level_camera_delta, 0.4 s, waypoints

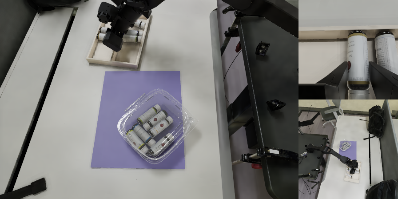R -160 551 545, -62 78 12, 19 0 98, 22. Camera 577, -2 89 45, 100 2 0

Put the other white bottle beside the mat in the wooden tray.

R500500500500499500515
